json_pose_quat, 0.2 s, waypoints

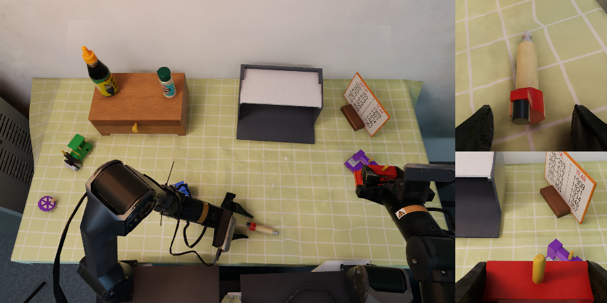R 217 -301 241, 82 -3 -58, -4 -100 -1, 58. L 138 -18 21, -12 -82 -57, -95 26 -18, 48. Camera -13 19 861, 40 2 -91, 2 -100 -1
{"right": {"position": [0.217, -0.301, 0.241], "rotation": [0.006, 0.887, -0.020, 0.461], "gripper": 0.058}, "left": {"position": [0.138, -0.018, 0.021], "rotation": [0.316, 0.505, -0.727, 0.341], "gripper": 0.048}}

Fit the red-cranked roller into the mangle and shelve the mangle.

{"right": {"rotation": [0.006, 0.888, -0.020, 0.460], "gripper": 0.017}, "left": {"position": [0.141, -0.029, 0.018], "rotation": [0.315, 0.498, -0.729, 0.349], "gripper": 0.049}}
